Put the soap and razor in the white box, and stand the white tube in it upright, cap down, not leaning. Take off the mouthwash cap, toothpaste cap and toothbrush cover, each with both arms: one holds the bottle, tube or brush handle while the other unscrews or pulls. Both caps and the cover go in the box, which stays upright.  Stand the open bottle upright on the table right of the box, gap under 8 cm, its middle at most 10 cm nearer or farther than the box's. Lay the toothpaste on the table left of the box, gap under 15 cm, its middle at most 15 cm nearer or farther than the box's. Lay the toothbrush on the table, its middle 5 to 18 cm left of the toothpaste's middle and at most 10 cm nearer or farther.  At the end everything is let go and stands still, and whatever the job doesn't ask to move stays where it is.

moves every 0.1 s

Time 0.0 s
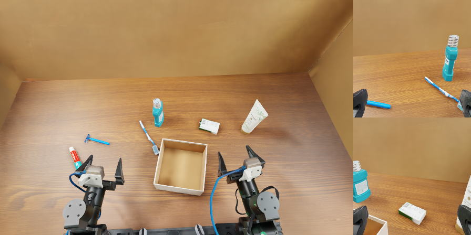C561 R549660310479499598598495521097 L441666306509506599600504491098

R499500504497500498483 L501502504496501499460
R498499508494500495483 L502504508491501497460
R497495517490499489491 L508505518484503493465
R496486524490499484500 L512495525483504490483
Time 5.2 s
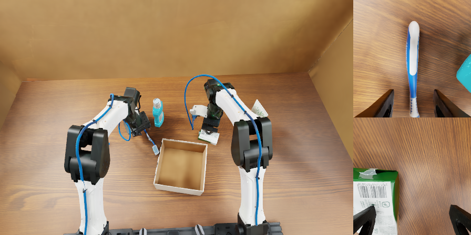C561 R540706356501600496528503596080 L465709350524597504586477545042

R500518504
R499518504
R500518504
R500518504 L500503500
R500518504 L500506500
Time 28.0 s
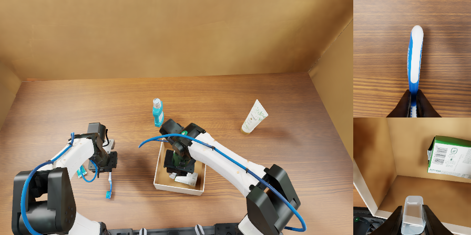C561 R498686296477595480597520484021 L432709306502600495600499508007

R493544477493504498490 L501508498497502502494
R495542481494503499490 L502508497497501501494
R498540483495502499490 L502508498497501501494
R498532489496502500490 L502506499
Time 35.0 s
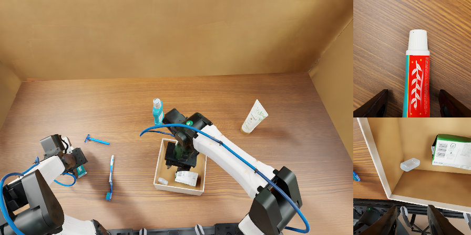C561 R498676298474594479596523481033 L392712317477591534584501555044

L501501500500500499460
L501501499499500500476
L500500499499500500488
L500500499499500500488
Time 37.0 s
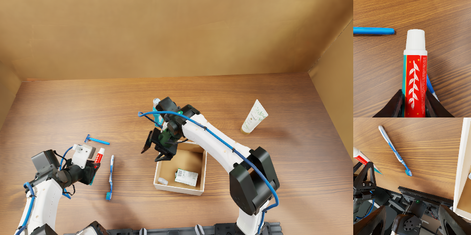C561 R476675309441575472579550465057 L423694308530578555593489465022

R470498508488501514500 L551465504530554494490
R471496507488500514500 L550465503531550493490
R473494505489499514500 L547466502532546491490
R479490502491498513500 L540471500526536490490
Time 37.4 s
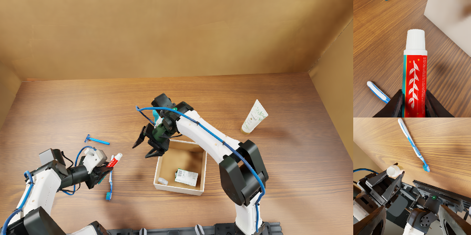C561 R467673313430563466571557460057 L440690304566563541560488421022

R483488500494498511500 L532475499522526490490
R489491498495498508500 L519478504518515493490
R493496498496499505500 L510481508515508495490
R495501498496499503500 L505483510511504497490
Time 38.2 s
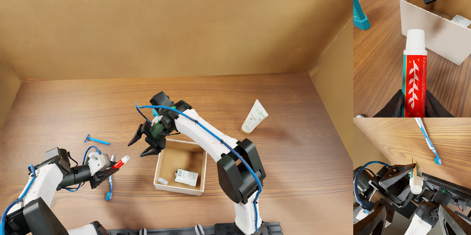C561 R463670313426556463567561458057 L446686303576553537545498411022

R498503499 L502491505504500498490
L501495503
L500498501
hold
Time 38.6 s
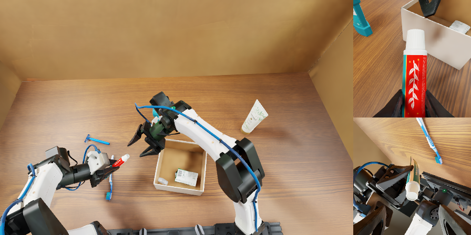C561 R463670313426555462567561457057 L447684304577551538544499410022

hold
hold
hold
hold
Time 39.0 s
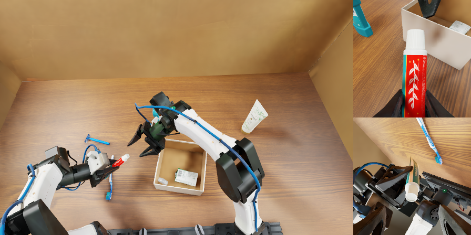C561 R463670313425555462567561457057 L447684304577551538544500410022

hold
R501503495499500499500
R501505489498500498500
R498508486497500497500
R494507484497500497500
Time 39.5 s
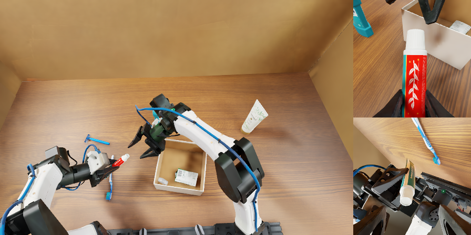C561 R463673311426555461567559456057 L447684304577551538544500410022

R488506486
R486508487
R487507491500501498500
R488507493501501498500
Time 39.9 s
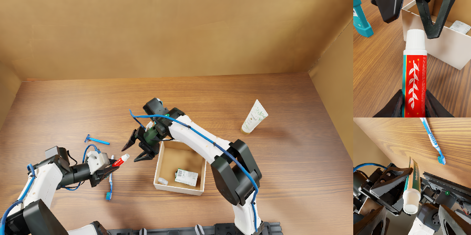C561 R457673309425554461566561457057 L447684304577551538544500410022

R492507496
R494507497501501498500
R497508497
R500507497
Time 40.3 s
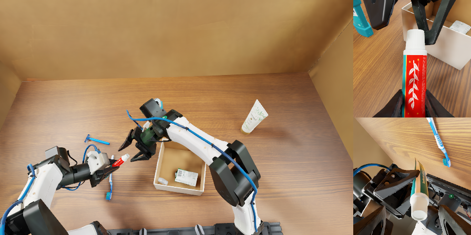C561 R455673309424553463565563458057 L447684304577551538545500410022

R502508495499500496500
R502507496499500497500
R502507496500500497500
R501507496500500497500
R501506496
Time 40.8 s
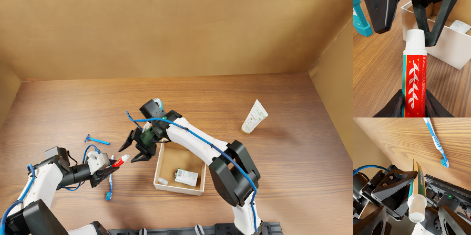C561 R455674309425554463566562457057 L447684304577551538544499410022

R501504497
R502502498
R501501499
hold
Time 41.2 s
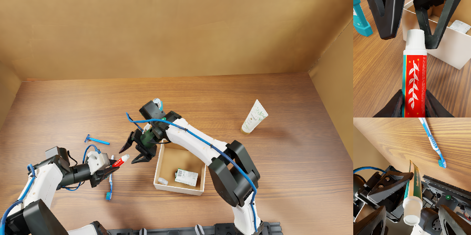C561 R455675308426555462567561457057 L447684304577551538544499410022

hold
hold
R500499500500500500460
R500498500500500500460
R500498500500500500471
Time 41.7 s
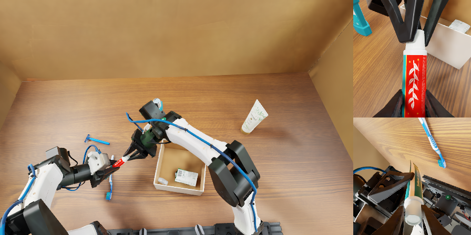C561 R455675308426555462567561457018 L447684304577551538544499410022

R500498500500500500488
R500498501500500500490
R500498501500500500490
R499498501500500501490
R499498501519487509490
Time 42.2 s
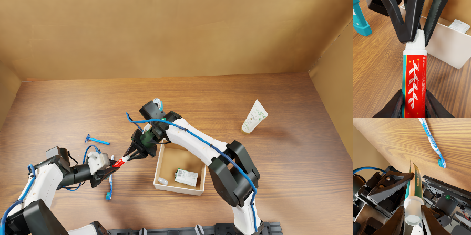C561 R455675308426555462567561457018 L447684304577551538544499410022

R500498501536474517490
R500498501552463524490
R499498502560457529490
R499498502564454530490
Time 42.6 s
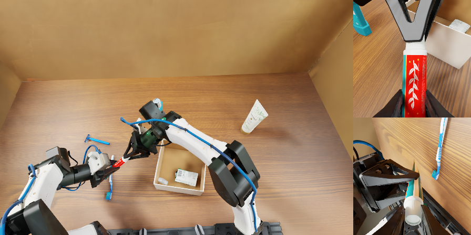C561 R455675308426556462556582511018 L447684304577551537544499410022

R500498501565453531490
R499498502566453532490
R500498502566453532490
R500499501566452531490
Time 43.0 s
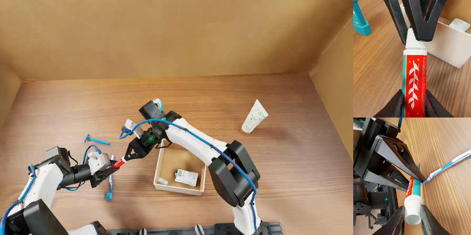C561 R455675307426556462512566574018 L447685303577552537544499410022

R500498501567452531490 L500498501
R503496503549465523490 L501497502
R505494504531478515490 L501497502
R507491506516489509490 L501497502
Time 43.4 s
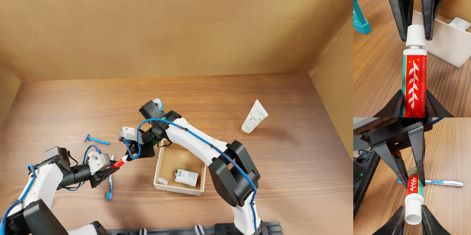C561 R456675307427556462473526592018 L447685303577552537544499410022

R509489506509494506490 L501497502
R508491505505497504490 L500498501
R507493504503498503490
R505494504
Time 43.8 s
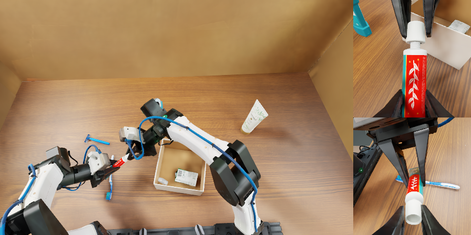C561 R457674308426556461468521592018 L447684304577551537544499410022

R504494504
R503495503
R502495503
R501495502
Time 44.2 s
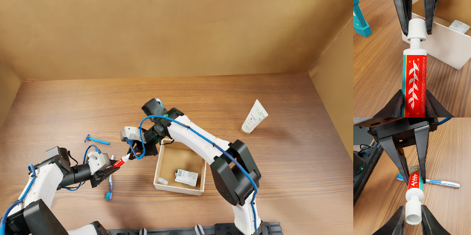C561 R458674308427556461468522592018 L447684304577551538544499410022

R501495502
R501495501
R500495501
R500495500
R500495500
R500495500
R500495500
R499495500
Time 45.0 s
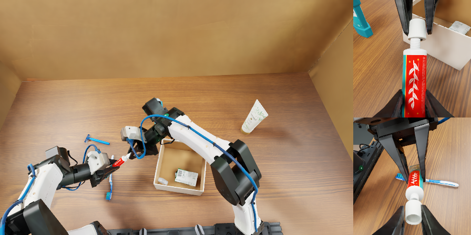C561 R458674309427556462468521592018 L447684304577551538544500410022

R500496500
R500497500
hold
hold
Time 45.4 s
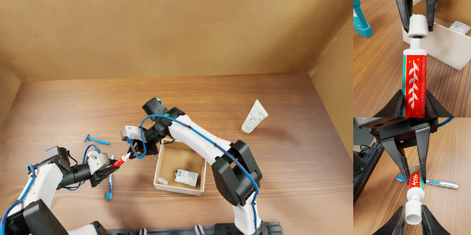C561 R458673309426555462467520592018 L447684304577551538544500410022

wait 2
R505502498 L506502494495498500490
R510503496500500499490 L511503488490495498490
R522503495507498496490 L516509487482488500490
R532504495514497493490 L521517486475483501490
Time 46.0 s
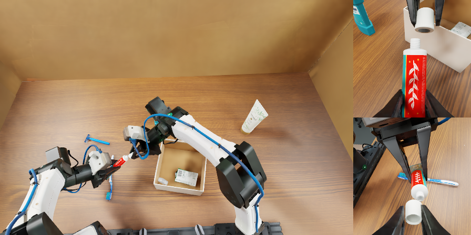C561 R461671308426556462467519592018 L448683304575553541549499413022

R544509496526494486490 L522524488467475504490
R552515498535491480490 L521530488462468505490
R559523500538485472490 L517536490461460508490
R563529504538481466490 L511539491462455511490
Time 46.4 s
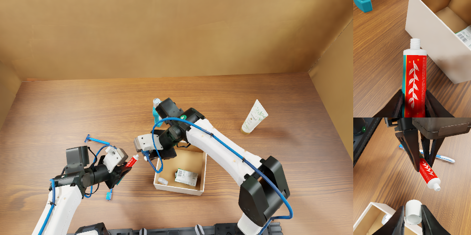C561 R477669305440577477459496591018 L458688303560569541569483429022

R566530508535476461490 L505539497466451514490
R568526510533473458490 L500537503471448518490
R569536506522471457490 L494538503478447521490
R567546502513471457490 L488535505485447524490
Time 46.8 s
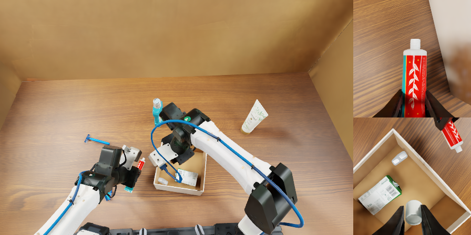C561 R497676306477597490436492576018 L464699301531589534592481467022

R555554501506477465490 L480533505494454524490
R544562500502483472490 L475534502499461523490
R530566500499489480490 L477529505503472517490
R520566502499494486490 L481525505504481512490
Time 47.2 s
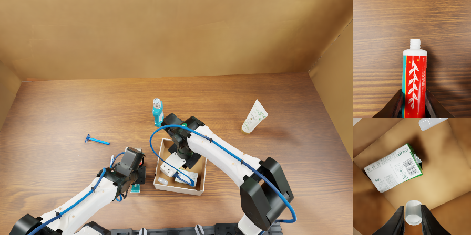C561 R508688307498600493425503566018 L462707303506593536600495497022

R515563500498496489490 L486518505505489508490
R513560497498498491490 L491513503504494506490
R510549499499498493490 L492510499502497506490
R507540502500499494490 L492510495500498506490
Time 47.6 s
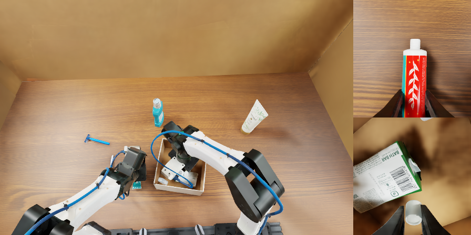C561 R507704309499600496423501564018 L460709307501591542600497506022

R505529505502499496490 L492510493499499506490
R504524505502499496490 L493509493499499505490
R508521500500500495490 L493509493499499505490
R510520497498500494490 L493509493499499505490
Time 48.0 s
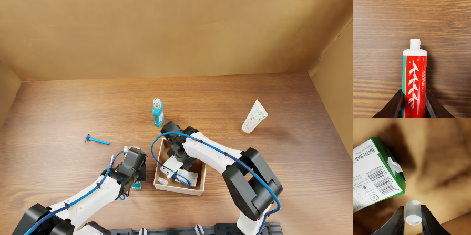C561 R505705312495600501423496563018 L460710306499591541600498507022

R512520495497500493490 L494508494499499505490
R512520494497500493490 L495504496500500503490
R512520494497500493490 L497502498
R511520494497500493490
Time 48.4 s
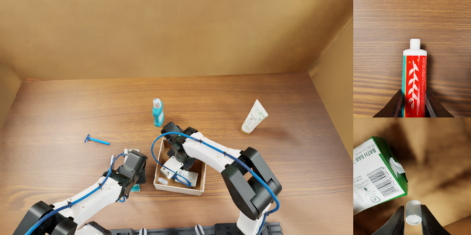C561 R506707311497600499423498563018 L458712305496591540600502507022

R510516496498500494490
R506509498499500496490
R503503500
hold
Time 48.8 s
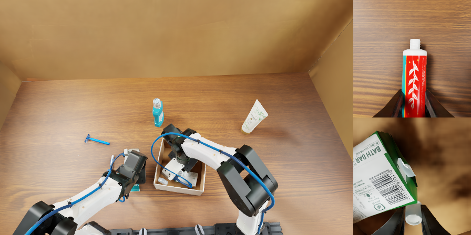C561 R508710311501600498423502563018 L458711305496591541600502507022

hold
hold
hold
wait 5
R500501500500500500514 L501500500500500500522
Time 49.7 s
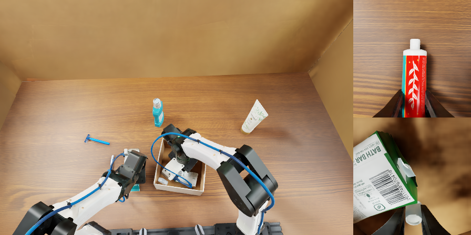C561 R508710311501600498423502563019 L458711305496591541600502507025

R500501500500500500513 L501500500500500500522
R500501500500500500509 L500500500499500500515
R498497500
R497497500
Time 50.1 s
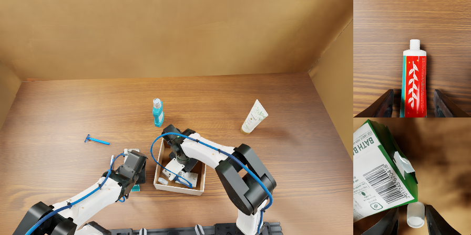C561 R509711311503600498423503563030 L458711305496591541600502507043

R497497500
R492485507504500504500 L506484510504500498500
R487473515507500506500 L511468520509500495500
R486461515508500507500 L507457524509496494500
R486452515509500507500 L500454523506493495500
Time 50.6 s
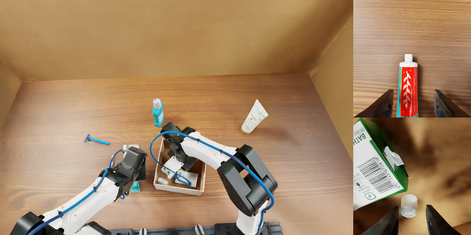C561 R507707313501600501423500563030 L460703308498589545600499507043

R489442509507499506500 L481467523497483495500
R491437505506500505500 L466477529492473494500
R494432502506501505500 L455487538490463491500
R496430500506503505500 L450495542489458488500
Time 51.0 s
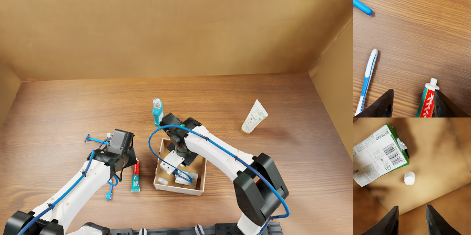C561 R507690312500600501423499564030 L447696317489593535593497536043

R499438505506511509540 L447497545490456486500
R500447511506518513540 L447496546491455485500
R501466517503527520540 L448496546492456485500
R501479522501534525528 L448497546492456485500
